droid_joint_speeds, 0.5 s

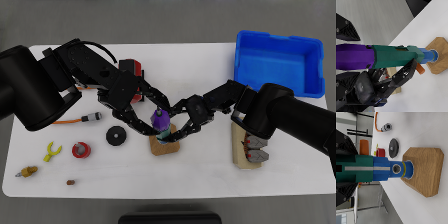R joints 87 -158 -40 -65 102 34 -54, 433 23 167, -33 80 -51, -92 -39 0, 46. L joints 71 141 63 -88 -119 2 64, 433 20 302, -33 -64 -70, 89 -46 0, 56. Camera 302 -1 849, 27 1 -96, 0 -100 -1

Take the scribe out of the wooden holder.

[-0.17, 0.07, 0.00, -0.19, -0.01, -0.08, 0.01, 0.66, -0.08, -0.07, 0.03, 0.11, 0.03, 0.03, 0.21, 0.45]
